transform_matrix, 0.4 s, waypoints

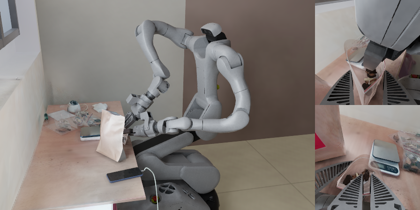R 237 -60 65, 64 -15 -75, -1 -98 19, 20. L 243 -31 44, 60 -72 -36, -79 -45 -42, 87. Base. Camera 666 1619 834, -34 -88 -34, -93 36 0
right matrix: 0.767 -0.011 0.641 0.237 0.113 -0.982 -0.152 -0.060 0.631 0.190 -0.752 0.065; gripper: 0.020
left matrix: -0.144 -0.789 0.598 0.243 -0.536 -0.445 -0.717 -0.031 0.832 -0.424 -0.359 0.044; gripper: 0.087
base: 0.000 0.000 0.000

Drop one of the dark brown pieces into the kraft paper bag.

right matrix: 0.771 -0.014 0.636 0.258 0.108 -0.982 -0.153 -0.064 0.627 0.186 -0.756 0.036; gripper: 0.019
left matrix: -0.144 -0.788 0.598 0.244 -0.536 -0.446 -0.717 -0.031 0.832 -0.424 -0.358 0.044; gripper: 0.085
